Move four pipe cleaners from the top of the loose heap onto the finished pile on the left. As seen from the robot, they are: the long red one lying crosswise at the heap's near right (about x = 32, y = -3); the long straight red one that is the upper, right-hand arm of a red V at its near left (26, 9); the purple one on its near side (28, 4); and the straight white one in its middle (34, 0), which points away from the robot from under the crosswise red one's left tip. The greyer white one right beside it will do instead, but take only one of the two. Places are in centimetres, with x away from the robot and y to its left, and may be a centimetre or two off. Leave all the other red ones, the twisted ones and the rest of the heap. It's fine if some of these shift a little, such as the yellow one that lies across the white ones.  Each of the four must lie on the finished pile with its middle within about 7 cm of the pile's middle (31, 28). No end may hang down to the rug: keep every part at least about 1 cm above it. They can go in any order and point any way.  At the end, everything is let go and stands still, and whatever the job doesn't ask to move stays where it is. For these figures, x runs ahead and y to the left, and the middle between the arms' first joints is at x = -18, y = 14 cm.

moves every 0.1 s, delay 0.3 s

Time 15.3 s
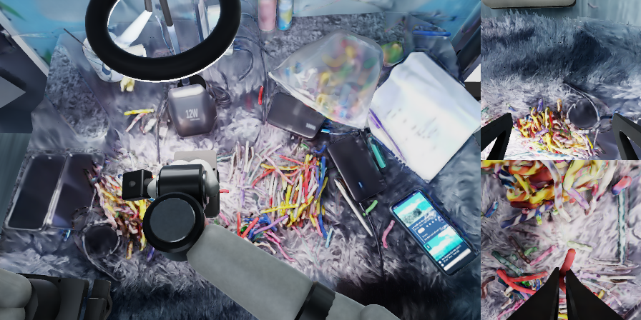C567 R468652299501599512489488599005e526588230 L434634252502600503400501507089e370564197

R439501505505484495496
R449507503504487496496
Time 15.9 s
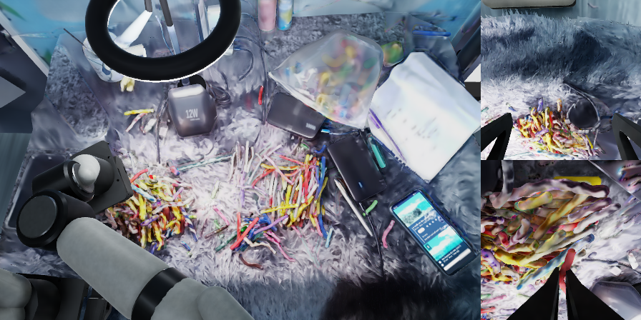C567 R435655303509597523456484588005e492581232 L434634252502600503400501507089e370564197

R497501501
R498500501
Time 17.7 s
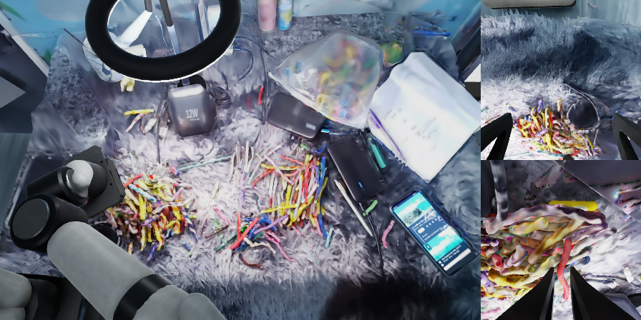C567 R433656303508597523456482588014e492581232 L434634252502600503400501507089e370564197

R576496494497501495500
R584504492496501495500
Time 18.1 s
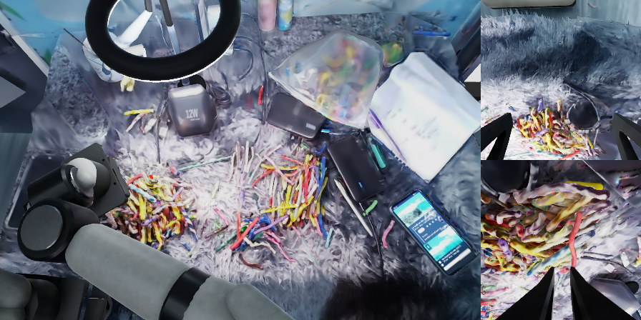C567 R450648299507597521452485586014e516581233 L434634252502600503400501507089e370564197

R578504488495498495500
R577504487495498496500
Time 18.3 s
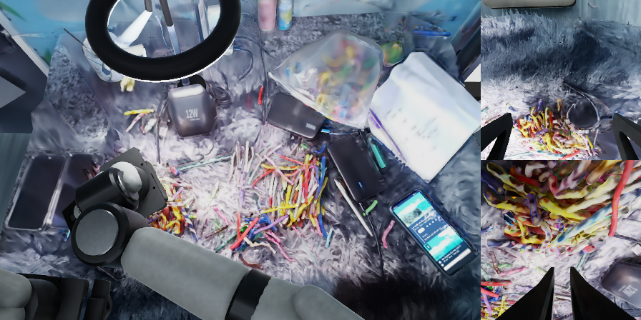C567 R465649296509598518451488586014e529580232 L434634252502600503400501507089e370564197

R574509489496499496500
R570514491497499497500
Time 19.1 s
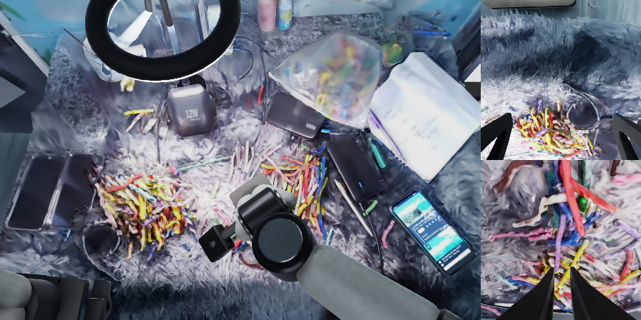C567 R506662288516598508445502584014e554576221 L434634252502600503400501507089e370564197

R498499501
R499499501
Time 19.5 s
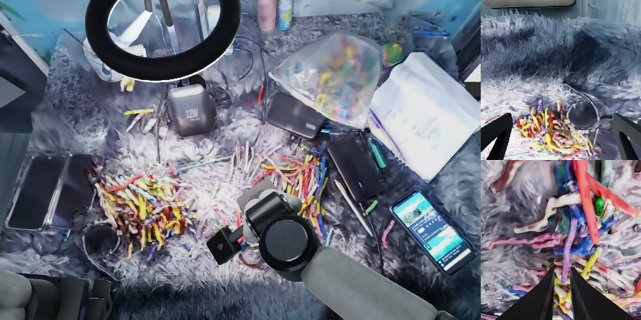C567 R506663288516598508446502584014e553577221 L434634252502600503400501507089e370564197

hold
R499503501
R498507502
R499511501
R501513500
R502510500
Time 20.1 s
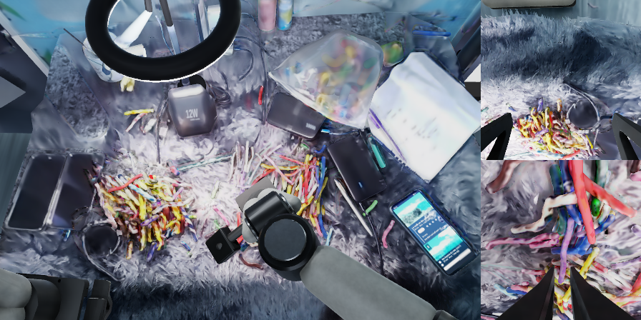C567 R506665289516598509445501584014e552578221 L434634252502600503400501507089e370564197

R502507500
R501504500
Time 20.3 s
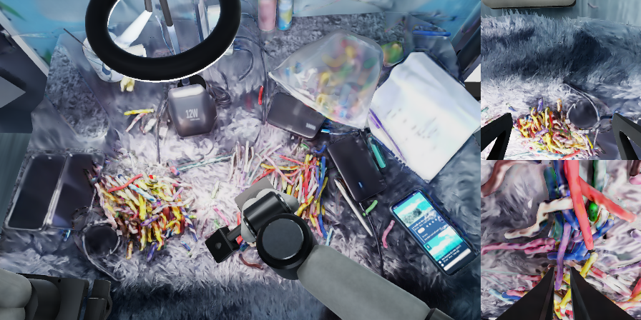C567 R506667289516598509445501584014e552579221 L434634252502600503400501507089e370564197

R501502499
R501501499
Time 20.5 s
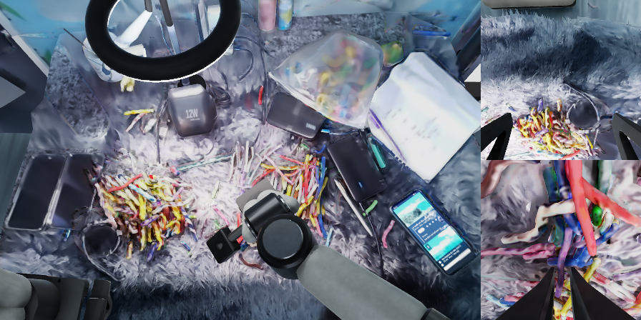C567 R506668289516598509445501584014e552580221 L434634252502600503400501507089e370564197

hold
R501501499
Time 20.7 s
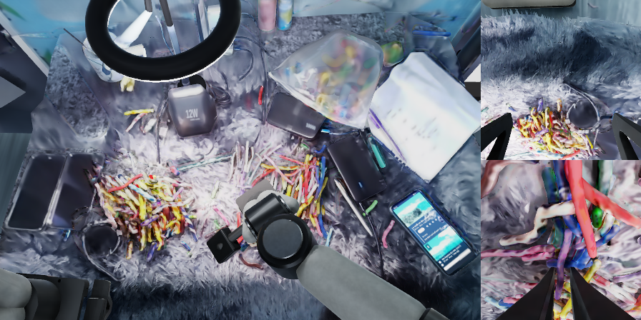C567 R506668289516598509445501584014e551580221 L434634252502600503400501507089e370564197

R502501499
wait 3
R500501500500500500487
R500501500500500500487
hold
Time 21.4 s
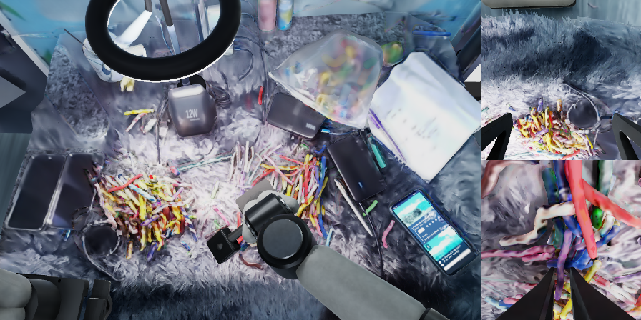C567 R506668289516598509445501584014e551580221 L434634252502600503400501507089e370564197

hold
hold
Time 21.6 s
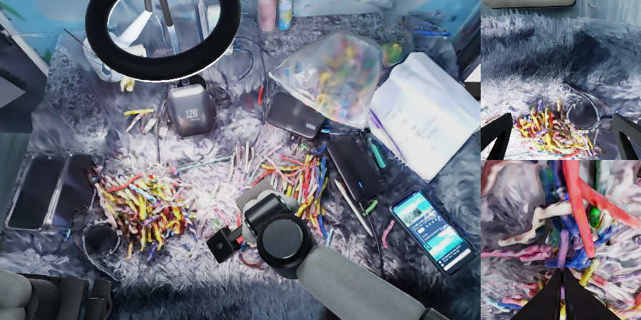C567 R506668289515598509445501584003e551580221 L434634252502600503400501507089e370564197

R501499500
R501497499
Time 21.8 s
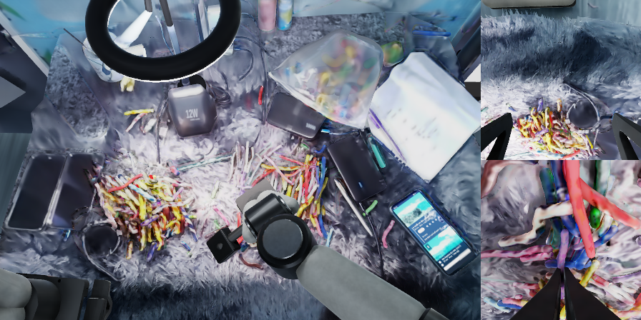C567 R506668289515598509445501584003e552580221 L434634252502600503400501507089e370564197

R500492500
R499488501
R500486500
R502485501
R502489501
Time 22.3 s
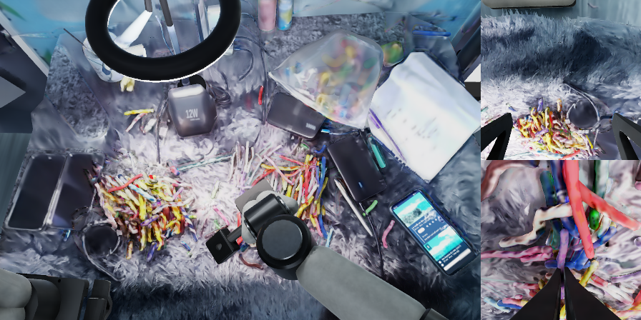C567 R505667289515598509445501583003e552580221 L434634252502600503400501507089e370564197

R502494500
R501497500
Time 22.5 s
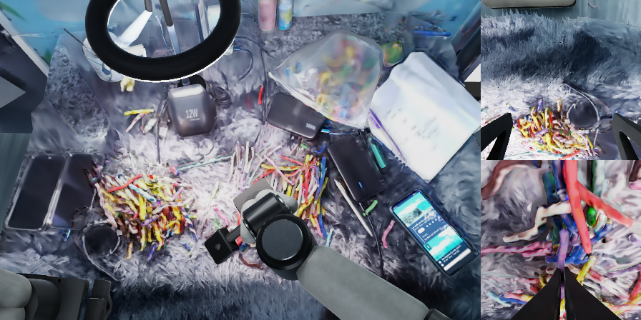C567 R505665289515598509444501583003e552579221 L434634252502600503400501507089e370564197

R501497500
R501497500
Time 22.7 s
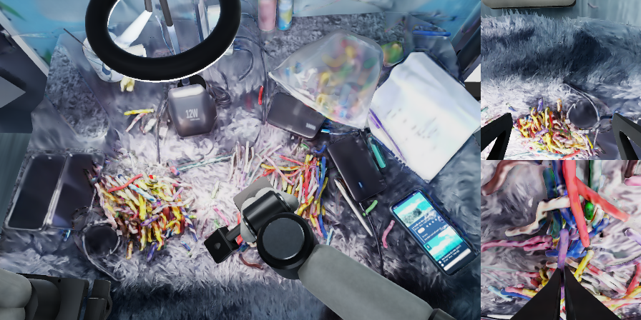C567 R505664289515598510444501583003e553578221 L434634252502600503400501507089e370564197

R501497500
R501497501
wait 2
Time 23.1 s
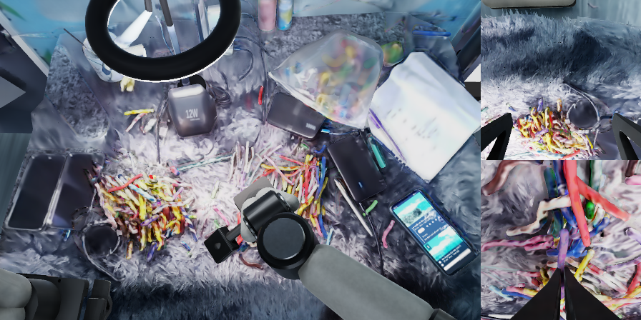C567 R505664289515598509445501583003e553578221 L434634252502600503400501507089e370564197

hold
hold
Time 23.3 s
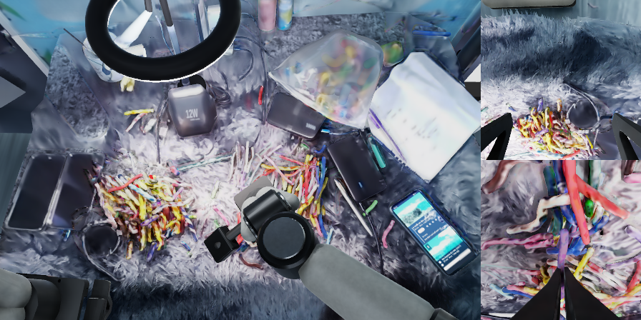C567 R505663289515598509445501583003e553578221 L434634252502600503400501507089e370564197

R499491500
R499483500
R485471504501500501498
R473464506502500502498
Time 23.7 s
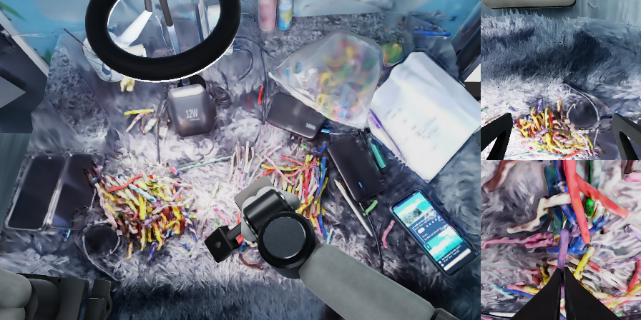C567 R505662289515598508445501583003e553577221 L434634252502600503400501507089e370564197

R450472510504499503498
R432484512504498503498
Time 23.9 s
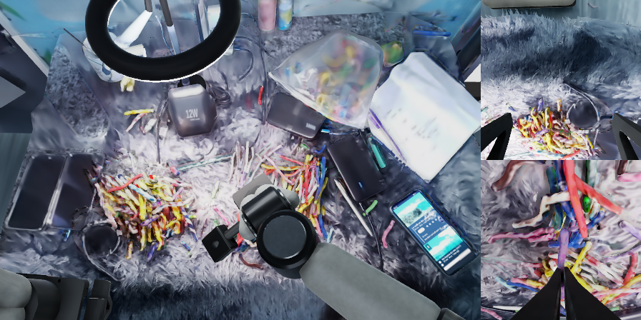C567 R504658289516598508446502584003e553575221 L434634252502600503400501507089e370564197

R423495511503498503498
R426499511504499503498
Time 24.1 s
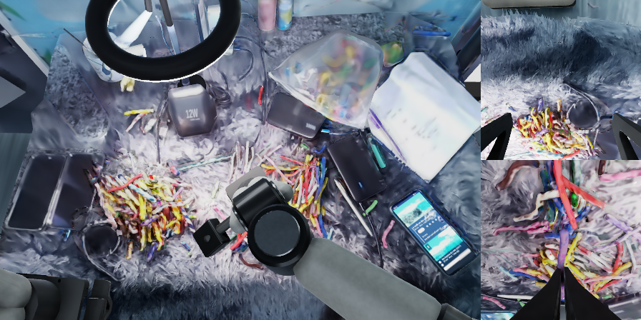C567 R494650292514598511446498584003e548574225 L434634252502600503400501507089e370564197

R427501509504499503498
R426501508503498503498
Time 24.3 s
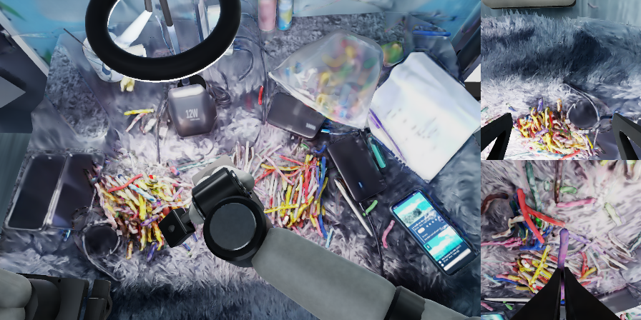C567 R483649295513598513446496584003e542576228 L434634252502600503400501507089e370564197

R429502507503498503498
R431502507503499504498
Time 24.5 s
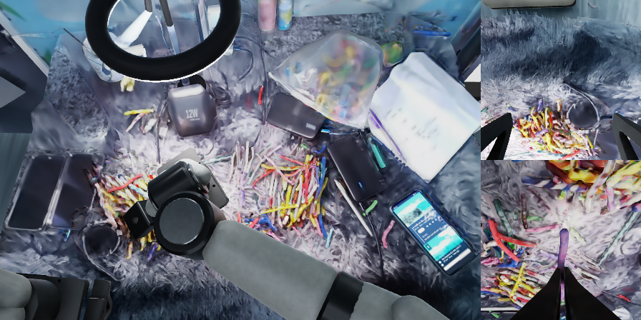C567 R470649298511598516446492584003e531578232 L434634252502600503400501507089e370564197

R444508506503499504498
R454513504502498503498
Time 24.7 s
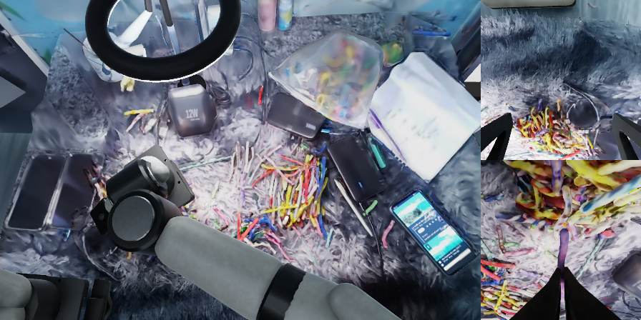C567 R454650301510598518446490584003e517580234 L434634252502600503400501507089e370564197

R472516500501498502498
R485515499
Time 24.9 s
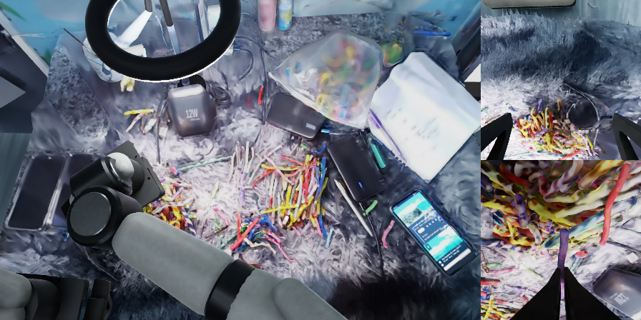C567 R446651302509598520447488584003e509581234 L434634252502600503400501507089e370564197

R492508499
R496504500
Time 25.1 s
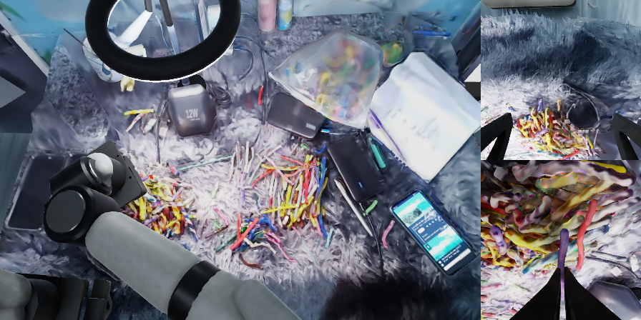C567 R441654303508598520447487584003e503582234 L434634252502600503400501507089e370564197

R496500500
R496500501
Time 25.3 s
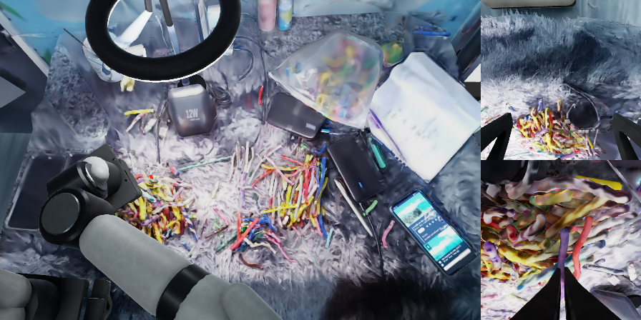C567 R441656303508598520447487584003e501582233 L434634252502600503400501507089e370564197

R496500501
R496500500
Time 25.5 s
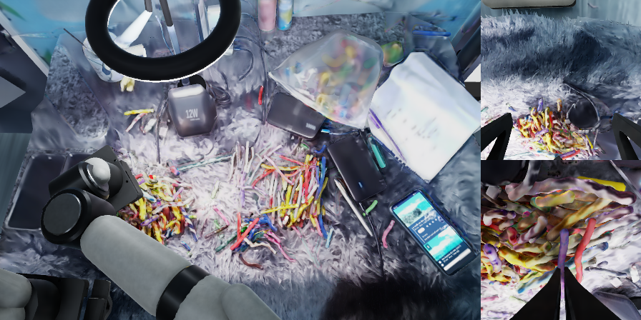C567 R440656303508598520446487583003e501582233 L434634252502600503400501507089e370564197

R497501500
hold
hold
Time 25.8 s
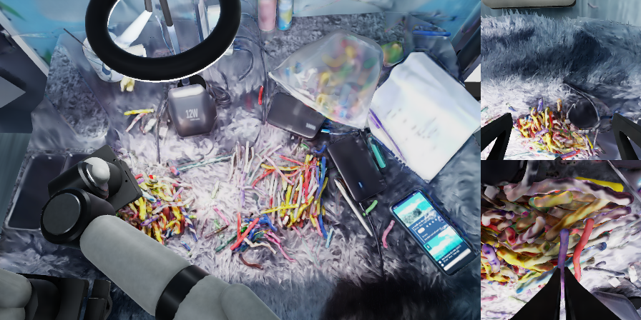C567 R440656303507598521446486583003e500582233 L434634252502600503400501507089e370564197

hold
hold
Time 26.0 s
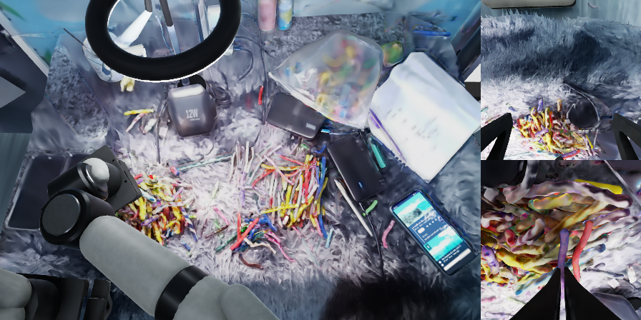C567 R440656303507598521446486583003e500582233 L434634252502600503400501507089e370564197

hold
R500500500500500500514
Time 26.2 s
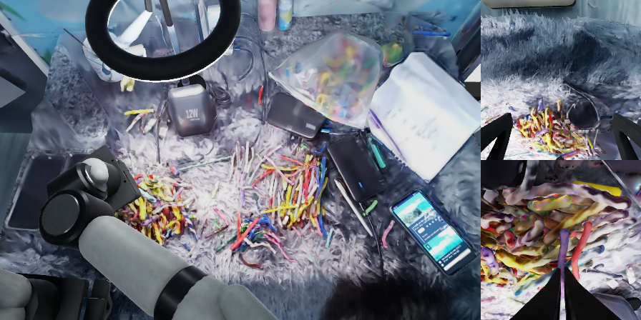C567 R439656303507598521446486583004e500582233 L434634252502600503400501507089e370564197

R500500500500500500511
R500500500500500500508
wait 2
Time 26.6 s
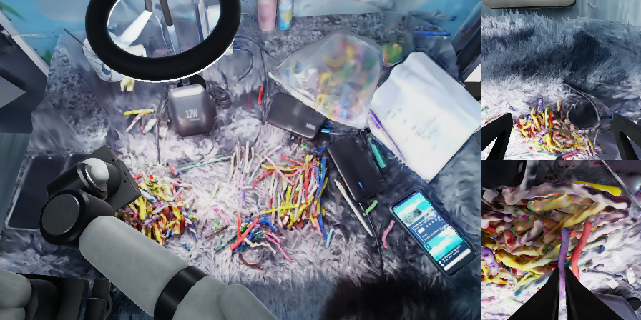C567 R439656303507598521446486583013e500582233 L434634252502600503400501507089e370564197

hold
R503491499
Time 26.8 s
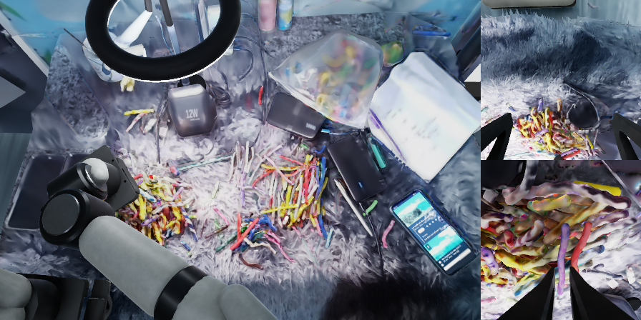C567 R439656303507598521446486583013e500582233 L434634252502600503400501507089e370564197

R505482499500499500500
R526479494497496500500
R551483491495495499500
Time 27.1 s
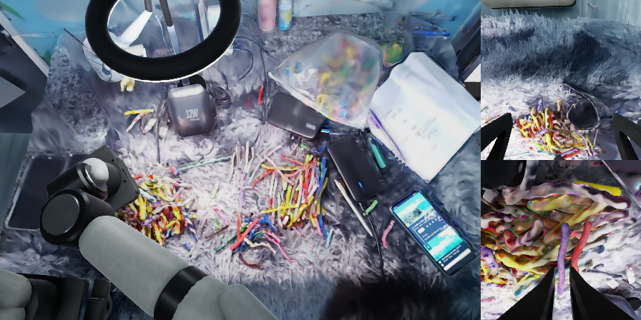C567 R439655303506597521445485582013e501582233 L434634252502600503400501507089e370564197

R575495490493494498500
R582504487491493498500
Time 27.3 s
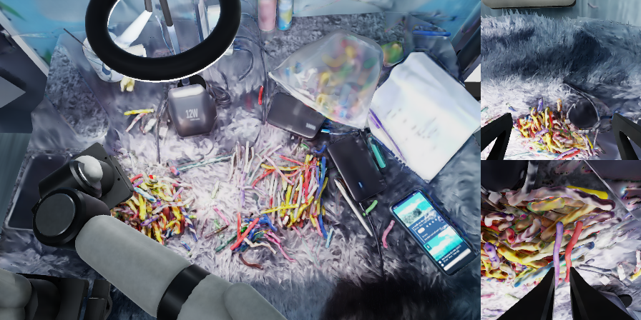C567 R441648301501598520441485580013e510581234 L434634252502600503400501507089e370564197

R581506485490492499500
R578504484491491500500
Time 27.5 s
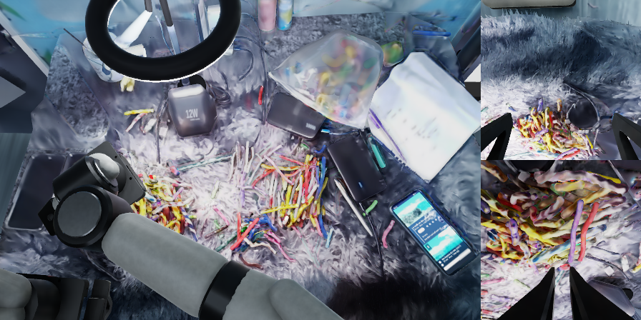C567 R455648297501599515437488577013e524581233 L434634252502600503400501507089e370564197

R573506486492491500500
R568512486492491500500
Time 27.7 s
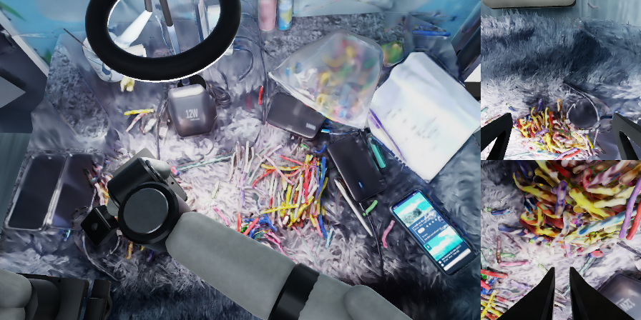C567 R469650293499600508431494572013e537579230 L434634252502600503400501507089e370564197

R547522488492492501500
R529528492493494502500
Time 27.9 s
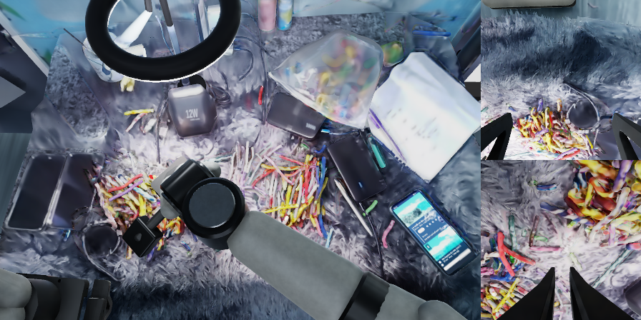C567 R480651290499600504427497568013e544577227 L434634252502600503400501507089e370564197

R512528492495496501500
R502520494497498501500
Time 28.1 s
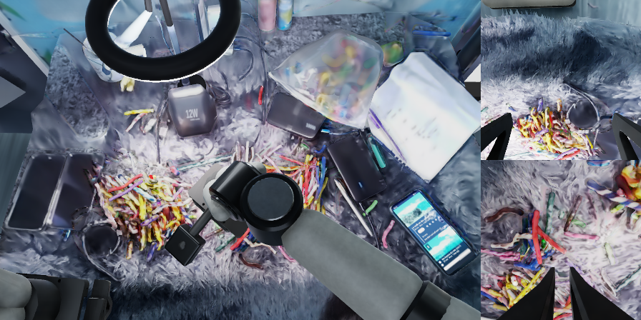C567 R491653288499600499423500563013e550576224 L434634252502600503400501507089e370564197

R496508497
R497502499
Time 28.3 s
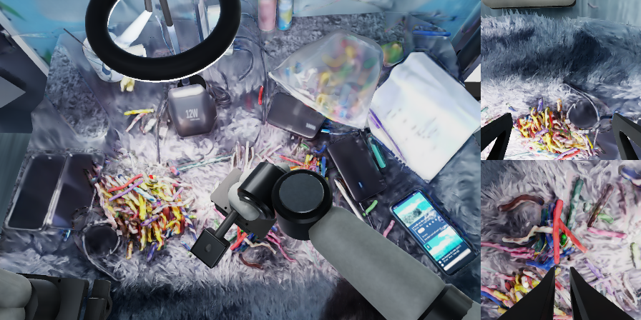C567 R495660286498600494421502562013e551578223 L434634252502600503400501507089e370564197

hold
hold
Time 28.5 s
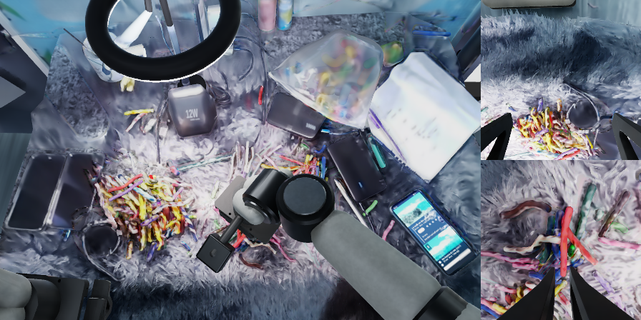C567 R494662286497600494420501561013e550579223 L434634252502600503400501507089e370564197

R500504500
R499508499
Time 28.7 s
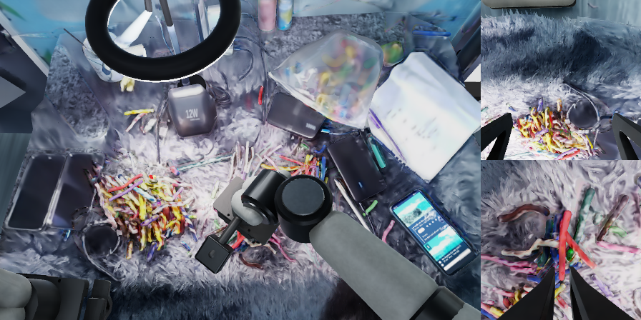C567 R494662286497600494420501561013e550579223 L434634252502600503400501507089e370564197

R499511498
R499512497
R499510498
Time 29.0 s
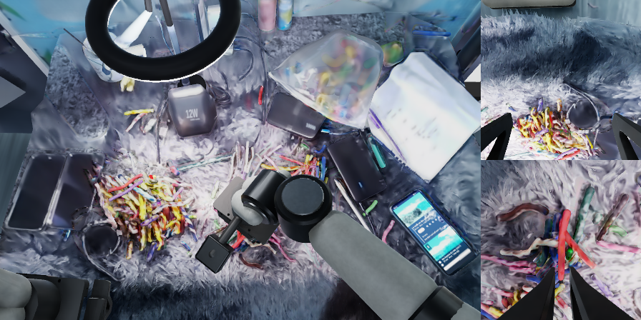C567 R494663286497600494421501561013e549580223 L434634252502600503400501507089e370564197

R499508498
R499504498
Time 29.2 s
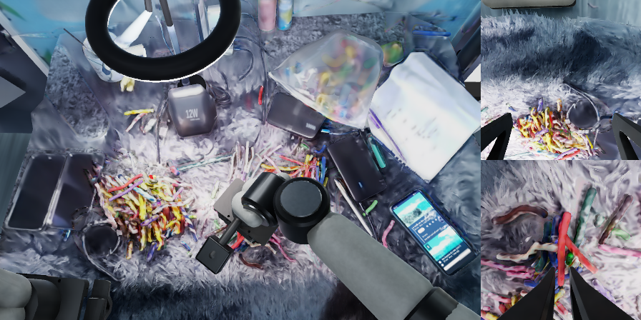C567 R494665286497600494421501561013e549581223 L434634252502600503400501507089e370564197

R500502498
hold
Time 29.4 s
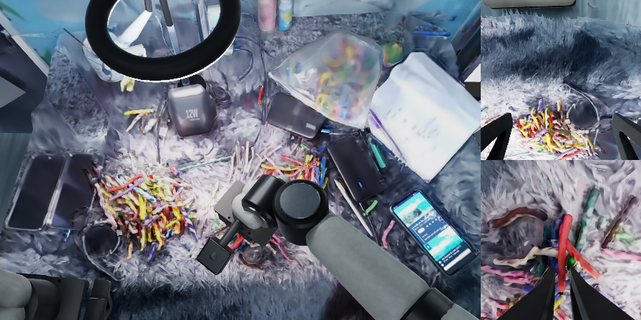C567 R494667286497600494421501561013e549582223 L434634252502600503400501507089e370564197

hold
R500501499500500500488
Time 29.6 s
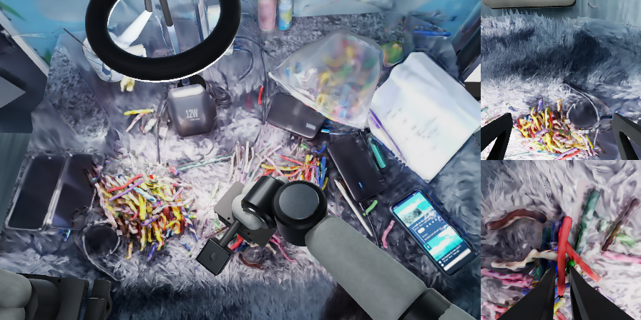C567 R494667286496600494421501561013e548582223 L434634252502600503400501507089e370564197

R500501499500500499488
hold
hold
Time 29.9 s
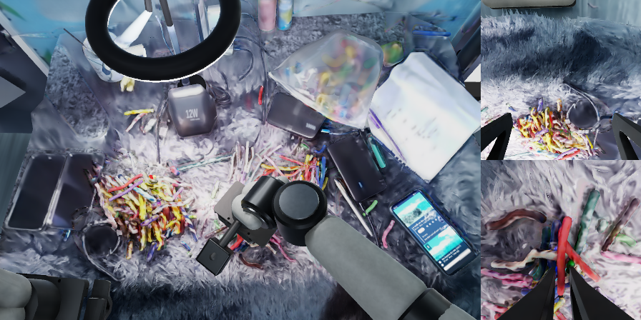C567 R494667286496600494421501561003e548582223 L434634252502600503400501507089e370564197

hold
R500497500
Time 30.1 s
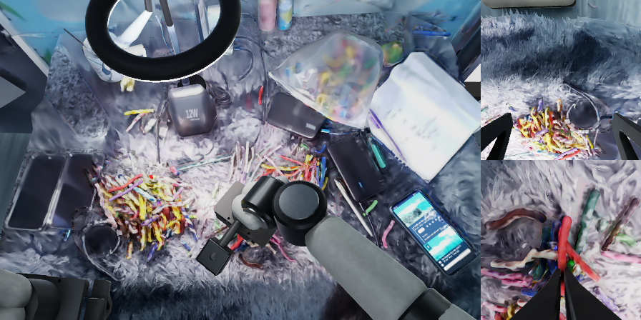C567 R494667286497600494421501561003e548582223 L434634252502600503400501507089e370564197

R500495500
R500492500
R501489500
R502487501
R504487501
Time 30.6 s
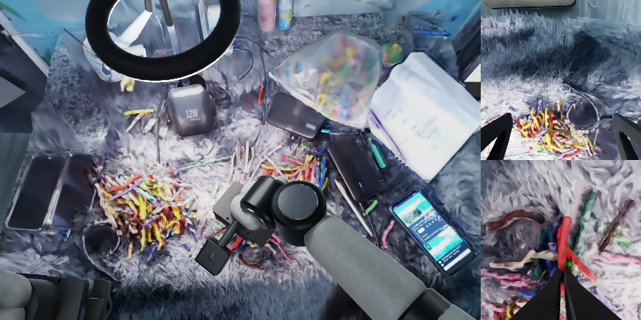C567 R492666286496600494420500560003e548582223 L434634252502600503400501507089e370564197

R505492501
R504496500
